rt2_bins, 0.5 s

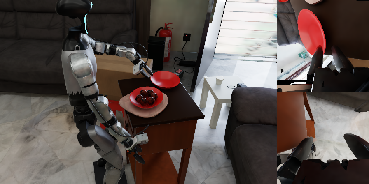R 219 -255 580, 53 -22 -82, -11 -98 19, 78. L 370 140 790, 58 -34 -74, -64 37 -67, 23. Camera 27 -937 1509, 20 78 -60, 97 -25 0

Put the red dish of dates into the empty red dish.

0 128 128 128 128 128 128 0 109 120 138 129 128 122 178
